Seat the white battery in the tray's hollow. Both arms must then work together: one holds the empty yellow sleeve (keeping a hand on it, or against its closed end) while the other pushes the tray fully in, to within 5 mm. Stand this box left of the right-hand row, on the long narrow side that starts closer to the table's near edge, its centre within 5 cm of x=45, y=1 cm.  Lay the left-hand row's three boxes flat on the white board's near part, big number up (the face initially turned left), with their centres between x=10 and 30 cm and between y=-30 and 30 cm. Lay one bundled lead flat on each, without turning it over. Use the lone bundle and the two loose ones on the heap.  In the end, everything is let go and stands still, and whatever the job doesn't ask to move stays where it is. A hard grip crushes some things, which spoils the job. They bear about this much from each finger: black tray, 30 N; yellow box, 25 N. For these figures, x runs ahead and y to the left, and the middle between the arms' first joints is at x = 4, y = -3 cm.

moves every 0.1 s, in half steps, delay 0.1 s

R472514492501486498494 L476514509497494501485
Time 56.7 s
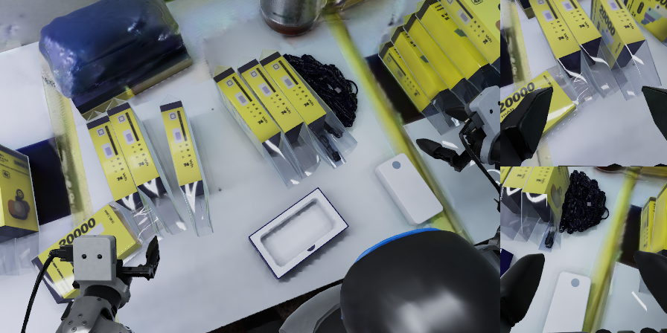C572 R581648317444560557574505567082e606644263 L453648269503562578600498498082e470642210

R446526484502474497494 L449528519495490501485
R413540474504456493491 L419544531492482502476
R394546467506446490494 L402554539488476504483
R380548459506438490491 L396564545485468502476
R376548454505436491494e488506512 L393570546482462503484
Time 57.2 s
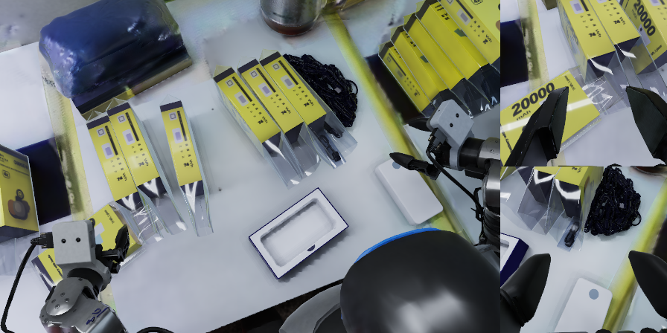C572 R567655313434562542555502583070e603648263 L440656276494565575600498509049e467642216

R376546447502434492491e491500523 L402572544479456499476
R376544438500430493494 L409572543479452499483
R384538433500430493491 L430564540480452498478
R393536426498430492493 L444558534481452496486
R398530421496428491491 L460546527485458498486
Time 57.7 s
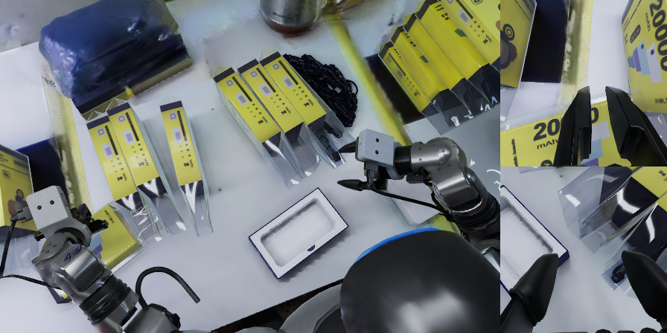C572 R542664303425565507508498600056e598648270 L421669287472574562591499542011e465640235

R405526417496428491494 L470534524487462499493
R416524422498430492491 L480520518491472499500
R424526424498434492493 L485506514495480501500
R437528434497444493495 L490500508496490502500
R445530444499452495500 L494492510
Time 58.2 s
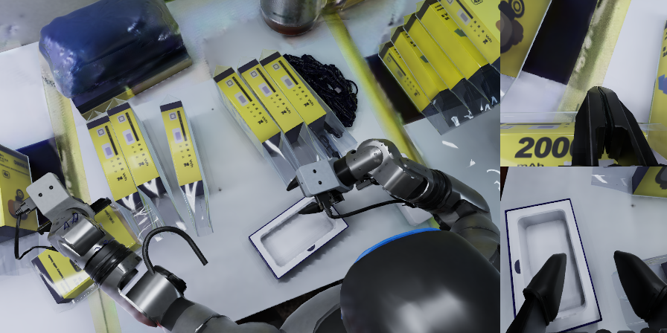C572 R521669288434568469458501591043e587648282 L417677291461579547578501562000e467637247

R461530460499468497500 L496486511
R471528474503480499500 L496484511
R484516488503490502500 L497482512504502505500
R490502497503496502500 L497482512504502505500
R493494500 L498484511
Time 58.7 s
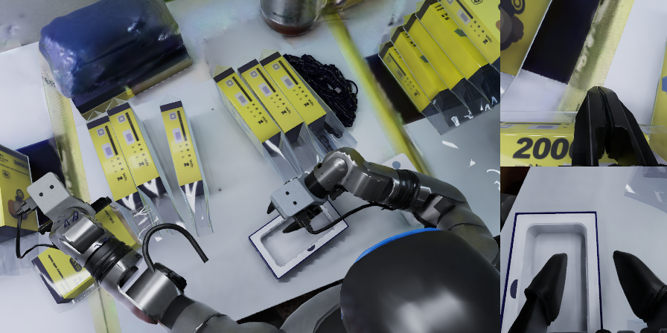C572 R515675281443570456442504581042e580649284 L416677291461580546577501563000e467637248

R493492500 L499492506
R493492500 L500496504
R493490503504498505500
R495492501
R495494501
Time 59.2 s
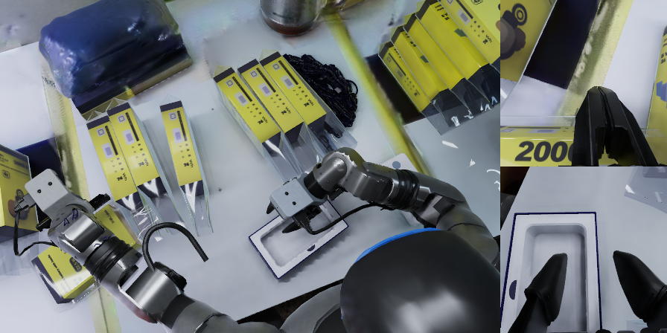C572 R514675281443570456442503581042e579649285 L416676292460578547578502563000e467637248

R496496502
hold
hold
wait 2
L501520498
L502540497
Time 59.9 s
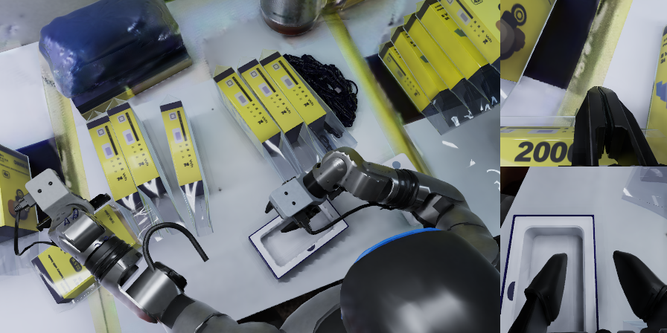C572 R514674281442569457442502581042e579649285 L416676292460578547578502563000e467637248

L505548491
L506542485
L521524485500510493500
L532506486498522487500
L546498481494532483500
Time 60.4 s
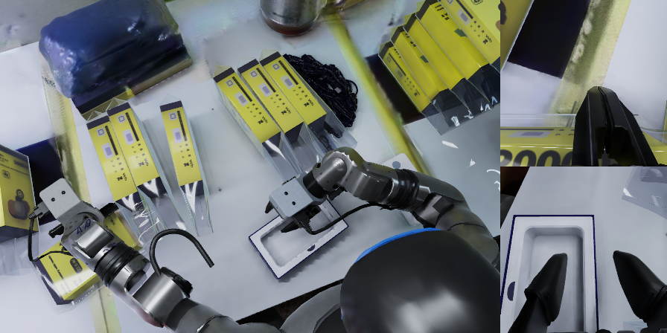C572 R514674281442569457442502581042e579649285 L419684290463580548580502560000e468640245

L552498475491538480500
L555496470488540481500
L554496467488542481500
L553500466488540481500
L548500466488538481500
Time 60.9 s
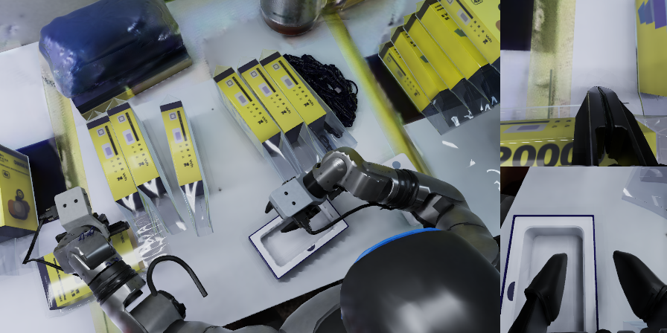C572 R514674281442569457442502581042e579649285 L429684283488587548593494535000e466641238

L537500469489532484500
L534500471489530487500
L518486485493518491500
L508470498496508495500
L498448503
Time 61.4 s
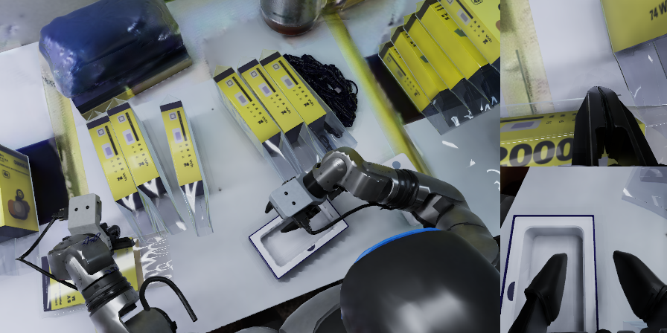C572 R514674281442569457442502581042e579649285 L436683278506591541598487515000e463638233

L495432501
L469446477487498506500
L450466459476498513500
L417488429468500530500
L397500408467502543500
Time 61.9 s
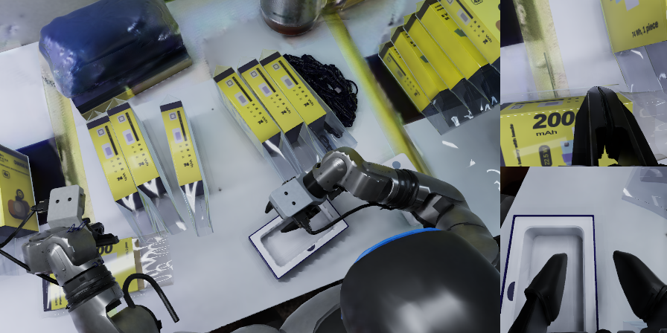C572 R514674281442569457442502581042e579649285 L430672275501594533599494514000e460630234

L393506406473506549500
L393506410480506553500
L405504425488508547500
L414498437495508544500
L428496450499504537500
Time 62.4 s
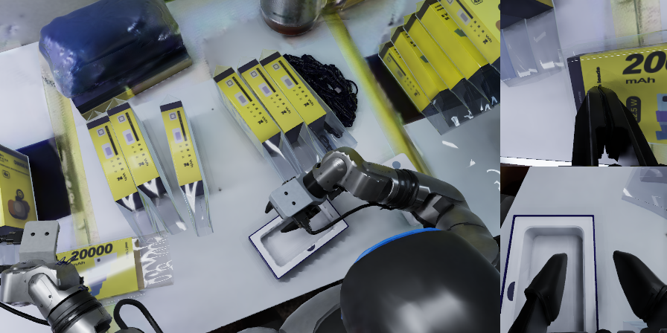C572 R514674281442569457442502581042e579649285 L410675257470594517595530505000e459629228

L441496455499502532500
L461492472501500522500
L481494482501498510500
L490494489
L493496489
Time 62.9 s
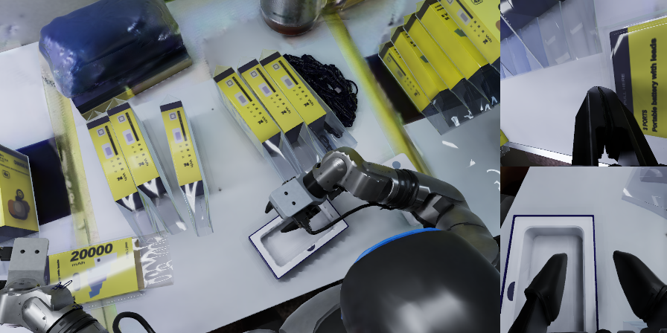C572 R514674281442569457442502581042e579649285 L402675252455588517589545501000e460630225

L493496489
L494496490
L495496492
L497496493
L498498496
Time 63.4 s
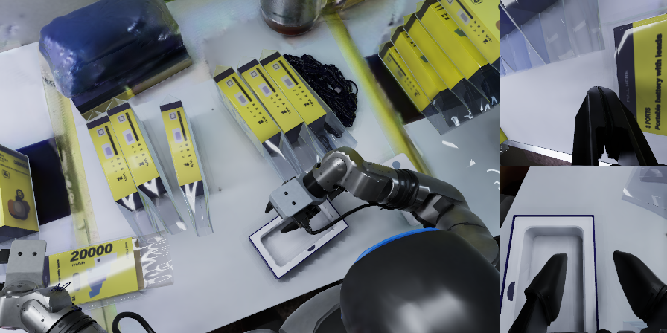C572 R514674281442569457442502581042e579649285 L401675251455587517589546503000e460630224

L498498496
hold
hold
hold
hold
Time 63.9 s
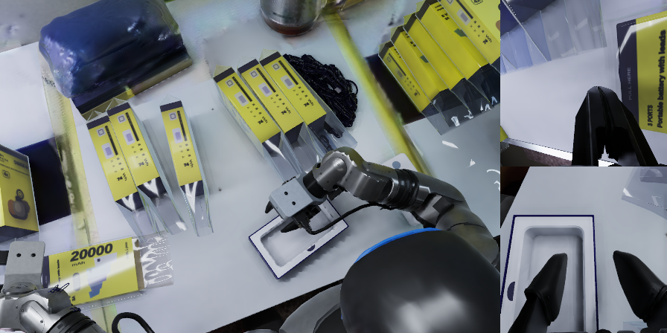C572 R514674281442569457442502581042e579649285 L401675250454587516589546503000e460630225

R490518494 L499518506503502502504
R479536488 L494534510507502504500
R479548485 L492544514509500505500
R483548485 L493544512507500504500
R490538489 L509536508499502497500
R494530490 L525526505494506490500
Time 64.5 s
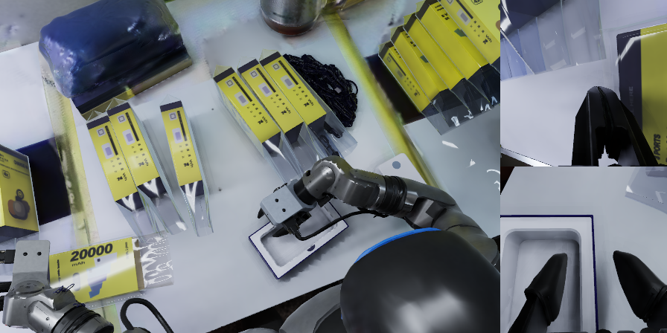C572 R510681280442569458442501581042e577651283 L400681252452585521588548505000e460632228

R500518493499500497494 L543516510490512478514
R501510494498500499494 L557516513488518469507
R501504494498498499487 L565518516483530466510
R501504494498498499487 L562514521480540467506
R501502494498500499487 L558510523477550472514
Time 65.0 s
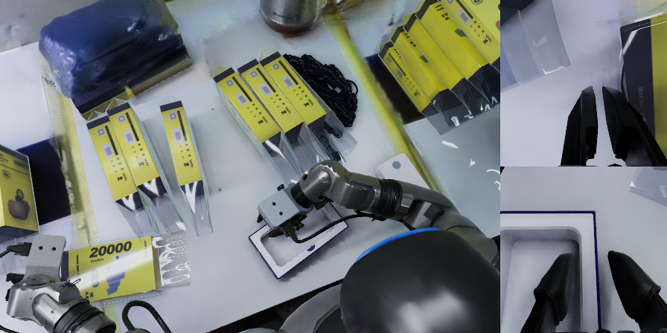C572 R510684279442570458442501582030e576652282 L408683255469593519594533491011e460632228

R500500496498500499487 L558510523478554475510
R508494507498502499487 L555510521476558481514
R513488517498506499490 L554508527479560485509
R521484536500512500492 L552506526479564488512
R526484546500516500493 L554506527480566490508
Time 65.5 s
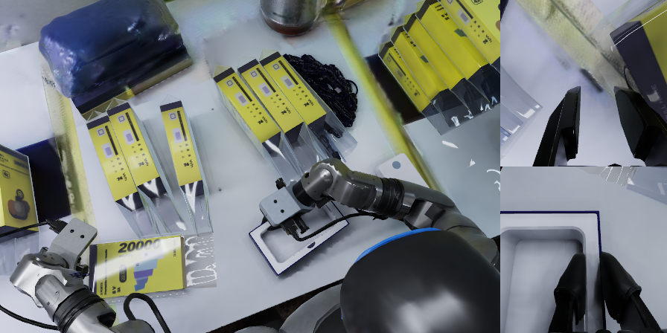C572 R511683281442570459444501583011e577652282 L419683260490599512585515450032e460631231

R532488552499518502495 L557506529484568492511
R533488554499518502495 L558506528486566496508
R532490556499518502504 L561506518488566497509
R532492559499518502500 L561504506488564497505
R529494552499518502500 L563502500491562499500
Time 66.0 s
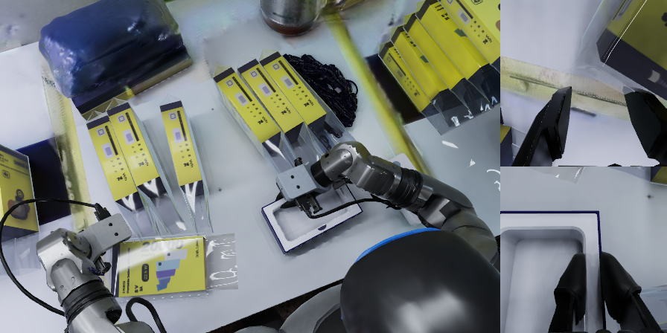C572 R518681292437571468455501589011e583650283 L429684264497600503553504415048e460630230

R529496550499518502500 L563500500494560499500
R523498539499514502500 L567500498501540491500
R520500533500510500500 L568498499507522481500e496480472
R512498519 L571498505510504471500e496482479
R508498510 L571498510511496467500
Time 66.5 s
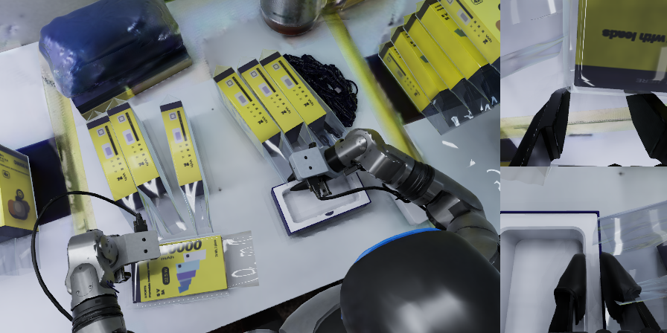C572 R523681300434570474464501593011e586648282 L441684262501600499523499403049e459629224

R504498505 L576506513511492462500
R504498505 L572502515513490463500
R502498504 L570496523514490464500
R502498504 L572496524514490464500
R502498504 L567498524513492463500
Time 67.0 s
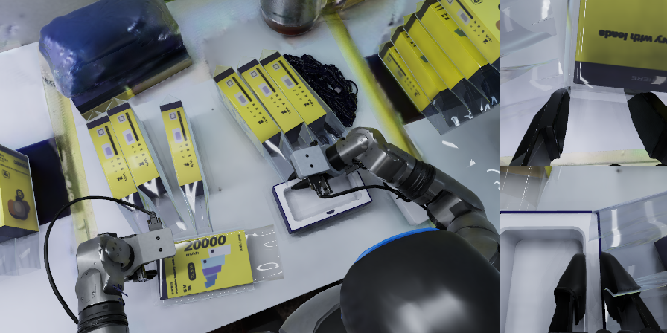C572 R523681301434570474465501594011e586648282 L455684264524597506528499404049e460628221

L566498523514492464500
L558496520513492466500
L551496519511492469500
L535494516510494480500
L520496510505496487500e500498500
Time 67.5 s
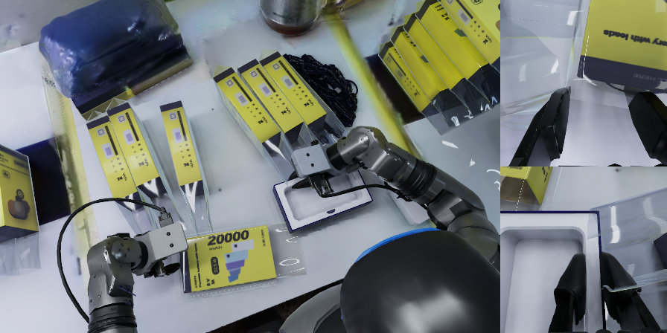C572 R523681301434570474465501594011e586648283 L465684267543589515533500406049e461631220

L511496504504498493500
L510498503
L510500503
L508500502
L506500501
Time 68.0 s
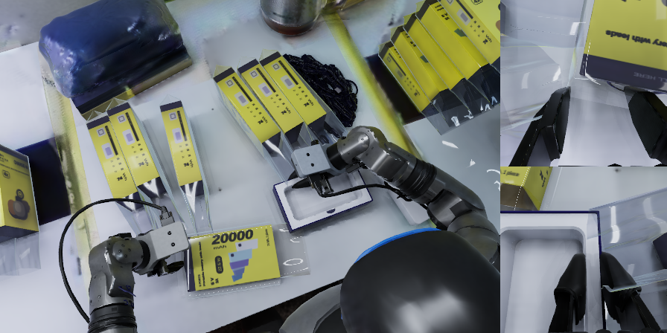C572 R523681301434570474465501594011e586648283 L467684268546587517534501406049e461631220

L504500500
hold
hold
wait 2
R502502480499500497500 L501500487500510500508
R506504459501500494500 L502498473500518500508
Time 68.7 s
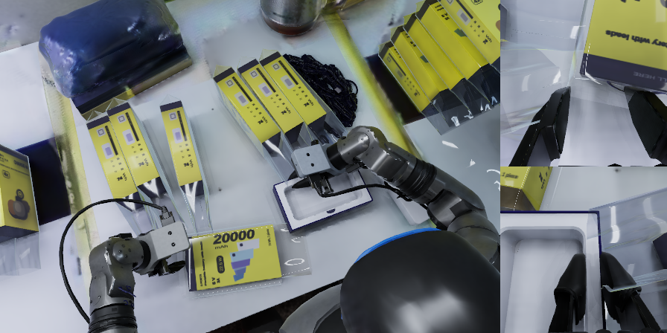C572 R523681301434570474465501594011e586648282 L468684268547586518534501406050e461631220

R506506439503500490500 L504496465499522502512
R508508432505500487500 L504494465499520502508
R510508433505502487500 L506492474502512501506
R510510436505502487500 L505492480
R509510442504502489500 L502494492
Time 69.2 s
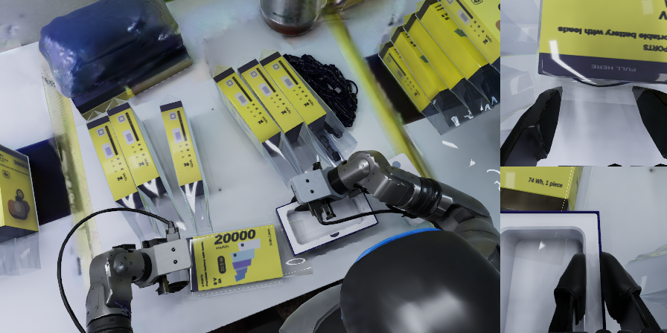C572 R525681288439575475465502594011e588650279 L469684260549586511522499403065e461629217

R507508446504500489500 L500494500
R499506460502500492500 L498496503
R490506473 L497496501
R482504487 L497498501
R482504491 L497498501
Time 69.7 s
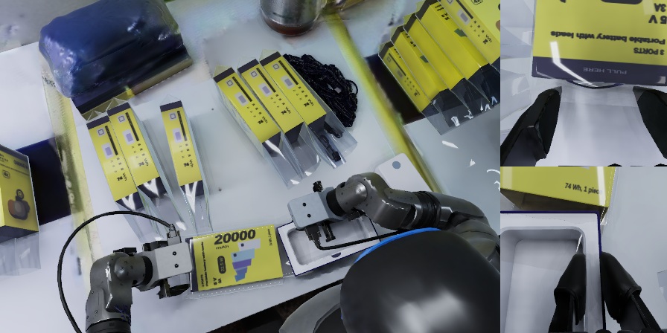C572 R524682280443579477465502594011e587651278 L470683260549586511522500402065e461628216

R483504497
R485502502
R486502512500496500500
R487502518500490500500
R484502523500486500500 L501500498499492502500
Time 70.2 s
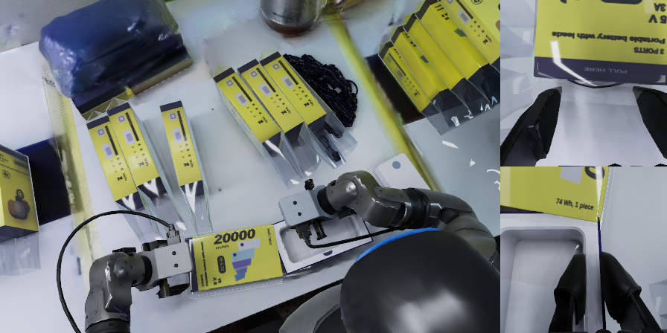C572 R521681282443579477464501593011e583651280 L469683260549586512522501402065e461627216

R482502526500484500500 L502500497499486502500
R481504528498482499500 L504498498500482500500
R479504527498482499500 L503498502501482498500
R482504522498484499500 L503498502501482498500
R486504515498488499500 L504498500503482499500
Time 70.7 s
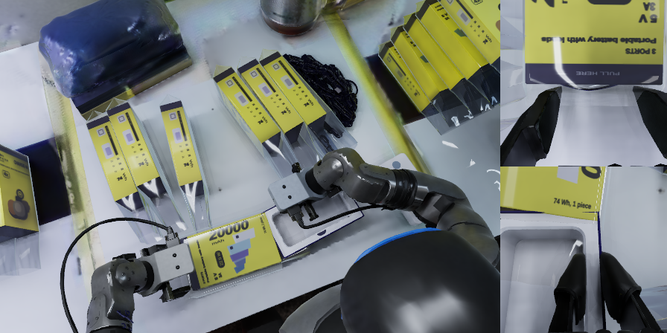C572 R517681289446579472454500589011e579648285 L470683259547587516532500405065e461625214

R492504505497492501500 L504498500502488501500
R496504500 L502498504502494501500
R496502495 L501498505
R498502496
R498502496
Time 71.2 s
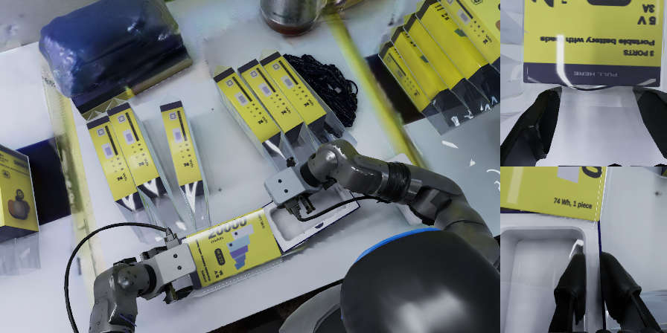C572 R515682291448579469450501587011e578647287 L470683259545587519538501408065e461624212

R498502496
R499502497
R499500497
hold
R502500501499502502500 L498500508501502498500
R502498504498504503500 L497502517500504500500
R501498505496508507500 L497504512
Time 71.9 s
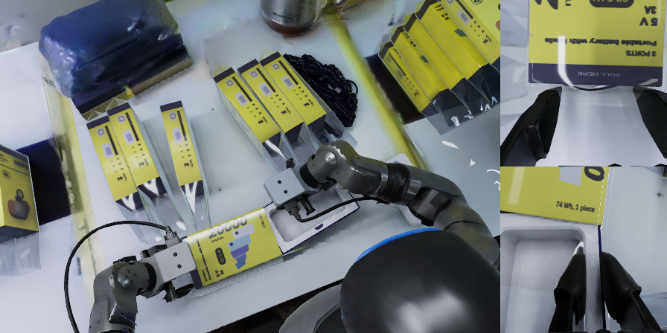C572 R515682290447579468450502587011e578647286 L470683260546586521538502407065e461624213

R499498506497508510500 L501508498
R498498503497510510500 L502506492
R498498503497510510500 L502504497
R497498501497512510500 L502504497
R498498499498512511500 L500504496
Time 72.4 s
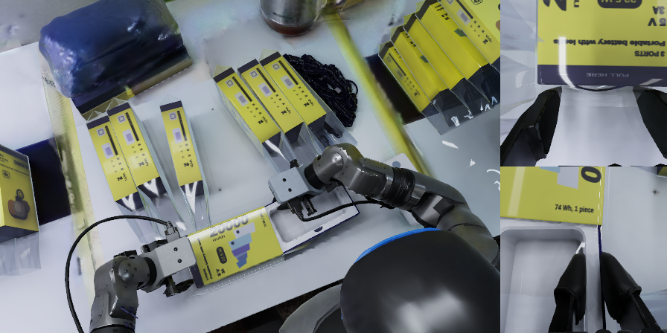C572 R516683290441574469456503590011e580649284 L470683262546587520537501407065e461625214

R498500496498514511500 L500504496
R498500496498514511500 L499504497
R498500496499510506500 L499504497
R499500497
hold
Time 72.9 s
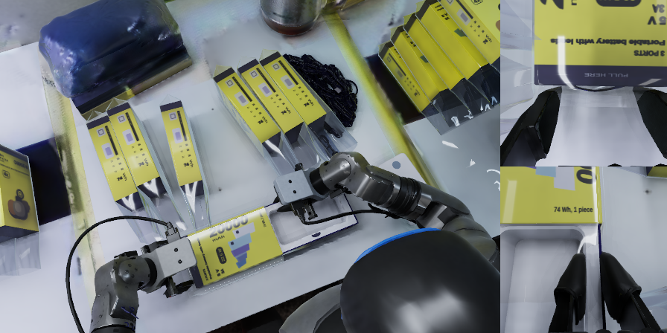C572 R516683290434570473463501593011e582652280 L470683261546587519537501407065e461625214

hold
hold
hold
R501502498500500500519
R501504498500500500519
R500484500500500500513
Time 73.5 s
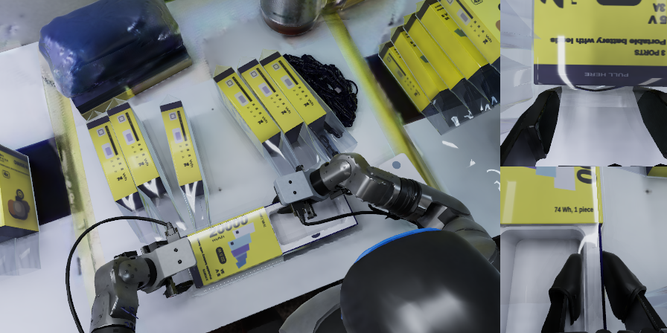C572 R516683289434570474464501593022e582652280 L470684261546587519537501407065e461626214

R500462500
R512444503499504502500
R525438508496508502500
R560458517492520509505
R587482526489530514505
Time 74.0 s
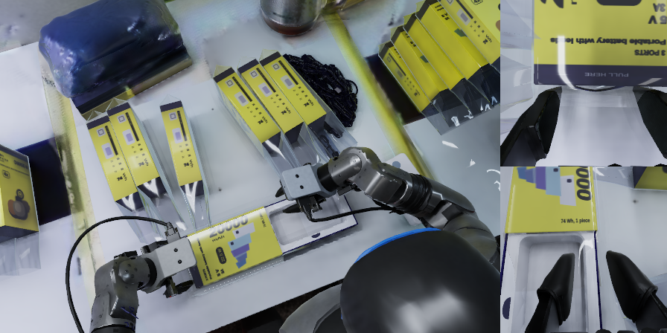C572 R519675290432569475468502595030e585650279 L470684261546587519537501407065e461626214

R606498529491540518511
R605494535496544523509
R608488537500554523513
R610484538501560522509
R611476529501568514513
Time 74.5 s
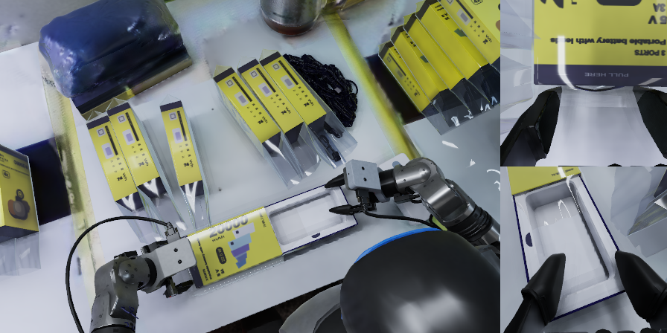C572 R543677292419559494501511599048e602649258 L470684261546587519537501407065e461626214

R608468525504574509509
R606466521504576498513
R608470522503578488509
R601478523497574477513
R596486522492570474509
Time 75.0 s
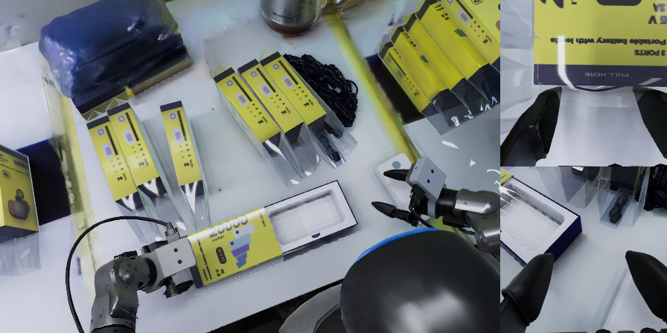C572 R566672296428558540554510583068e604645236 L470684261546587519537501407065e461626214

R579494517488556474512
R566502511486546477508
R554510507486538480500
R551516505486534480500
R538520502489524484500
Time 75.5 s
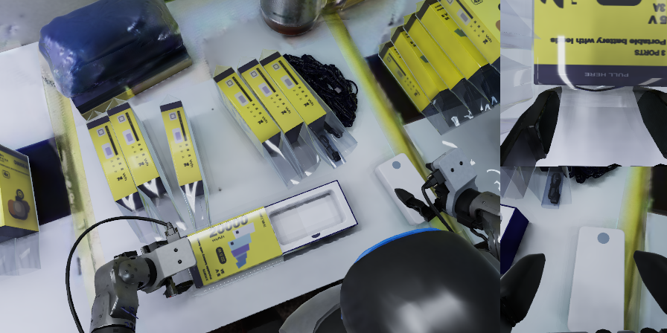C572 R580670300458570558583504556081e603647237 L470684261546587519537501407065e461626214

R522520499490514489500
R511516497494506494500
R507512497495502497500
R507508497
R507506497
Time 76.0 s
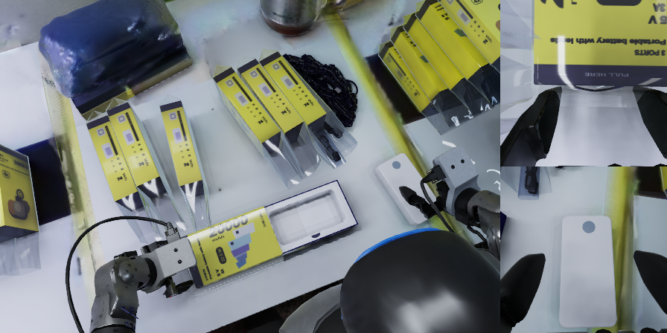C572 R583672300466574558587502548081e603647239 L470684261546587519537501407065e461626214

R505504496
R505504496
R505504496
R504504498
hold
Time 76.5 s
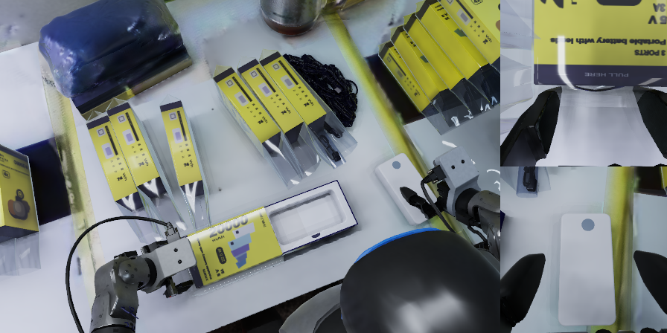C572 R584673300467575557588502548081e603647239 L470684261546587519537501407065e461626214

hold
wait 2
R499522502495500497500
R496546502490500494500
R498556503489502491500
R498554503491502492500
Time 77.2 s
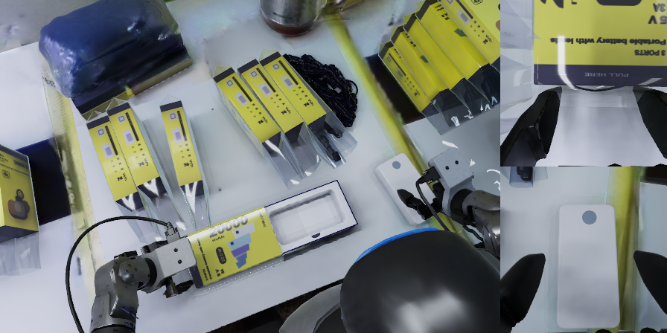C572 R584677299469578554588502548081e603647240 L470684261546587519537501407065e461626214

R499544502494500494500
R499538502495500497500
R498524503
R499512502
R498502503500500500491e506494501
